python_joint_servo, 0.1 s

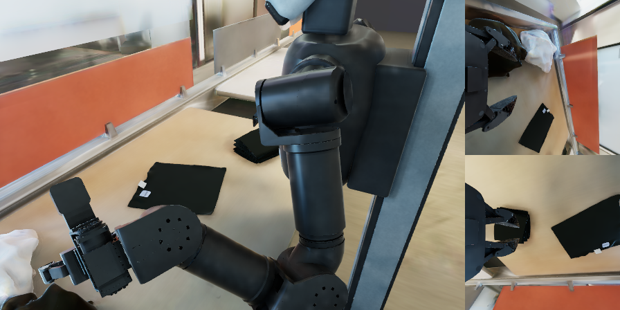R joints 41 -32 -11 -151 66 35 70, 311 -362 178, 55 -12 -83, 81 -18 56, 30. L joints 13 16 46 -131 -18 54 -80, 374 447 231, 75 -31 -59, -38 -92 0, 92. Camera -107 714 730, 38 -77 -51, -90 -44 0
right.servo_j([0.717, -0.555, -0.199, -2.634, 1.157, 0.605, 1.228])
right.gripper.move(0.030)
left.servo_j([0.220, 0.276, 0.796, -2.291, -0.308, 0.943, -1.402])
left.gripper.move(0.092)

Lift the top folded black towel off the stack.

right.servo_j([0.754, -0.537, -0.217, -2.620, 1.149, 0.601, 1.193])
right.gripper.move(0.031)
